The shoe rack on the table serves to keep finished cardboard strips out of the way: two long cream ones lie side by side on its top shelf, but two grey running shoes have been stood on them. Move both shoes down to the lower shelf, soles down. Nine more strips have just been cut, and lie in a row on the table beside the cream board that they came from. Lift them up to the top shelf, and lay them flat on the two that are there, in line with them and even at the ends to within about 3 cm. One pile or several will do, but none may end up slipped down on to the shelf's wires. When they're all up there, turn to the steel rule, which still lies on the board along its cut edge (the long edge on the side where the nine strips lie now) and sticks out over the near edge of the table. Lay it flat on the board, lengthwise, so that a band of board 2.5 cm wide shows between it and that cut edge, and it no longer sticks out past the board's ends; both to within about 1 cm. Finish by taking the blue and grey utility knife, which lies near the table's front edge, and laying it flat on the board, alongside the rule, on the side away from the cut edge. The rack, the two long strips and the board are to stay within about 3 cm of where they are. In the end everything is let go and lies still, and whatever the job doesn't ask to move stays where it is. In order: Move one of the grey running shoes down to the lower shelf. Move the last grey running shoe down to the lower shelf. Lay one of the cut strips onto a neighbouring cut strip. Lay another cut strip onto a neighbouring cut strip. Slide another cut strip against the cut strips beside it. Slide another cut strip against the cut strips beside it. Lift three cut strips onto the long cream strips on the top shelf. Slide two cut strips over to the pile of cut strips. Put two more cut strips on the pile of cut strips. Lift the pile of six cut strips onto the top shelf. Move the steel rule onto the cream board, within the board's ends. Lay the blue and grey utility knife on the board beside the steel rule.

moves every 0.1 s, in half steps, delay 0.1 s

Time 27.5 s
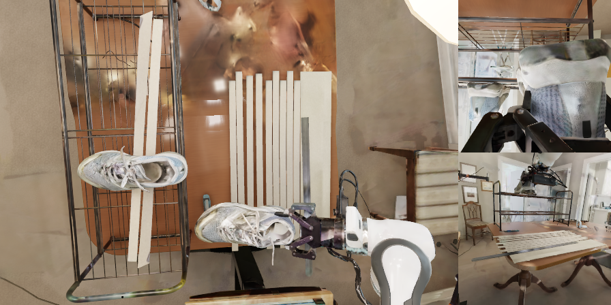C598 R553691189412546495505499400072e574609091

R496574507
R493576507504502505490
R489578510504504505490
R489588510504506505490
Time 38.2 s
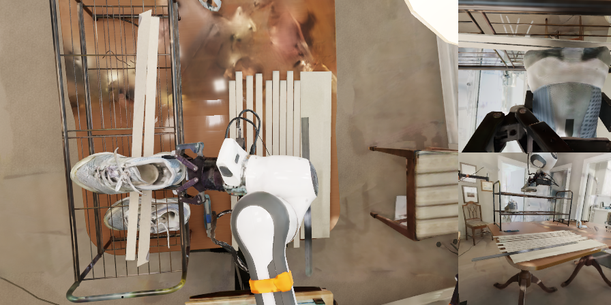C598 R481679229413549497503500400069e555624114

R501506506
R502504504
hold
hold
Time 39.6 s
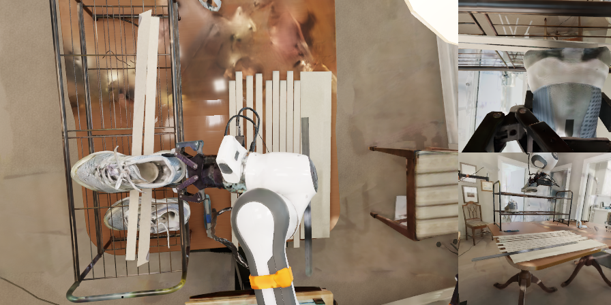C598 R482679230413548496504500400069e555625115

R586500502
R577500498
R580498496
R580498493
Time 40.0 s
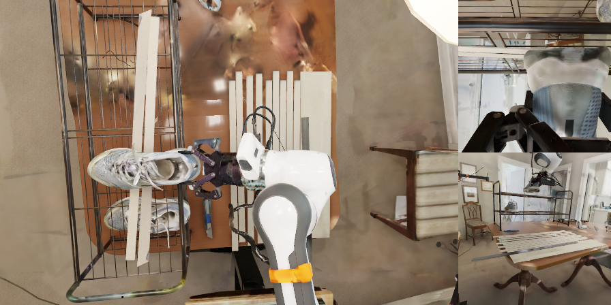C598 R494680231412548497503499400069e559625116

R587498493502496501490
R571498492
R574498494
R578498497
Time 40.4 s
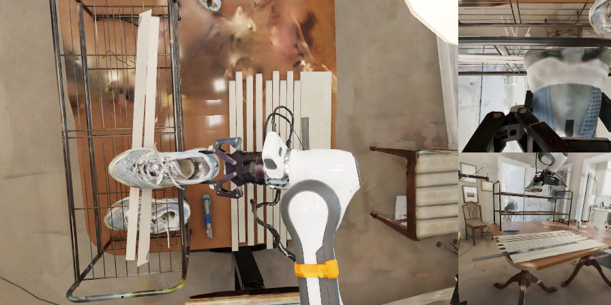C598 R504680231412547497503498400069e563625116

R586500497
R571500500
R574500502504498500490
R576502503
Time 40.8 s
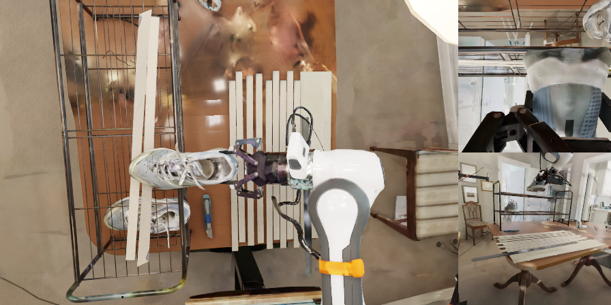C598 R516679231412547497503498400069e567625116

R587504505
R571506504
R574506506502496501490
R576508507
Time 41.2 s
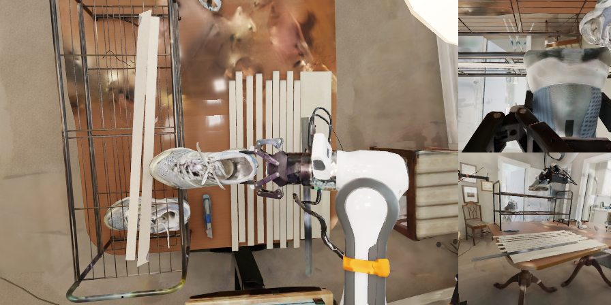C598 R529679231411546497502499400069e572626117

R585508508
R570508508
R570520508
R570534508503494499490
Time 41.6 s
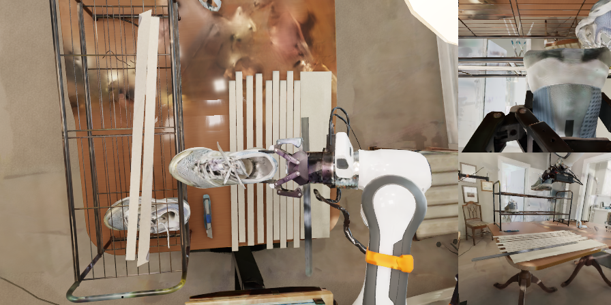C598 R540679232411545497502498400069e576629119

R559536508503494499490
R541560507503494499490
R524578508
R510594504
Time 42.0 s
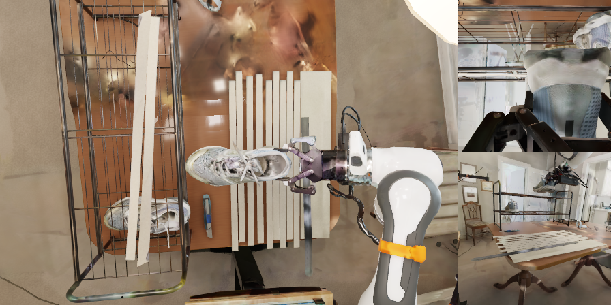C598 R549685232411545497503498400069e580633121

R502600504
R500604504
R499604506
R497580505
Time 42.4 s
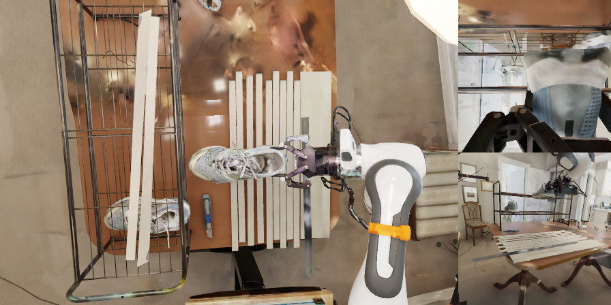C598 R551700232411544495505498400069e581638125

R492580502
R487584501
R485588502
R465590499
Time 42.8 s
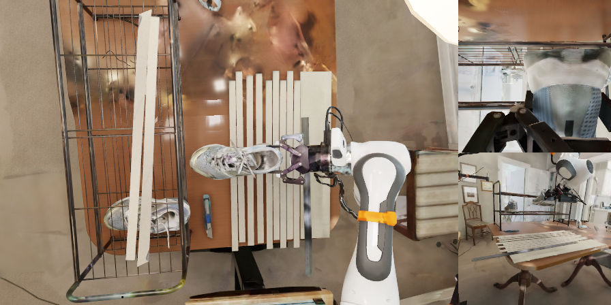C598 R550710232411544495505498400069e581642127

R447586498
R447564498
R429544496
R418526496
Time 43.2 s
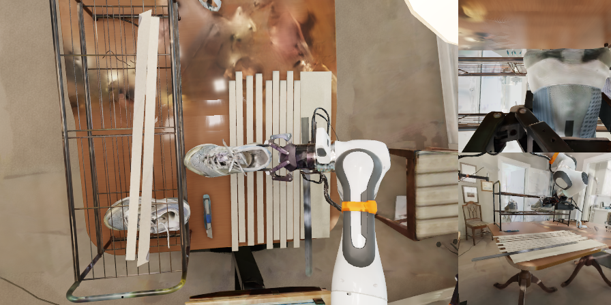C598 R544722232411544494506498400069e579645129

R412516497
R404508494
R401502492504504500490
R399498489503506499490
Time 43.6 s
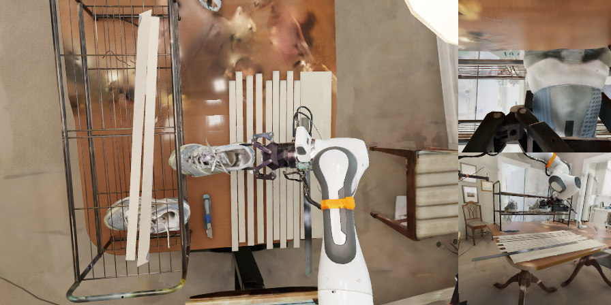C598 R530725233411545493507499400069e574644130

R425496488503506499490
R426496487
R423494487501506498490
R413496488500506500490
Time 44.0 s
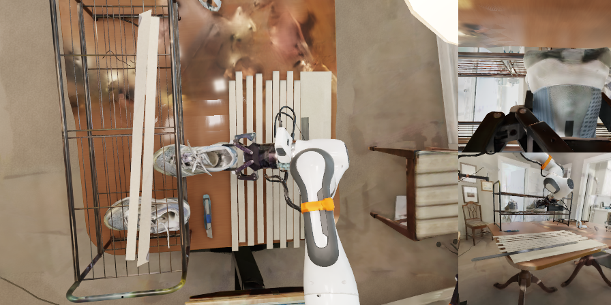C598 R519725232411545493507500400069e570642129

R429496489
R425498488498506499490
R422498489499506497490
R410498489499506497490
